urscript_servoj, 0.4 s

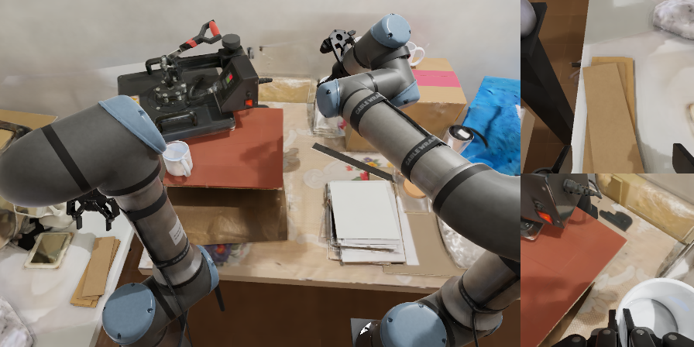R joints -66 -94 -97 -48 98 -14, 622 -128 347, 42 33 -85, 64 -77 1, 9. L joints -46 -103 -117 -81 116 216, 265 541 75, -65 0 -76, 0 100 0, 87. Camera -202 1 968, 63 5 -78, 7 -100 0
servoj([-1.1475, -1.6429, -1.6843, -0.8388, 1.7082, -0.2424]) # right
rq_move(229) # right
servoj([-0.8099, -1.7959, -2.0449, -1.4200, 2.0324, 3.7646]) # left
rq_move(1) # left

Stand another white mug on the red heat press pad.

servoj([-0.8999, -1.6733, -1.7787, -0.7376, 1.7357, -0.2945]) # right
rq_move(255) # right
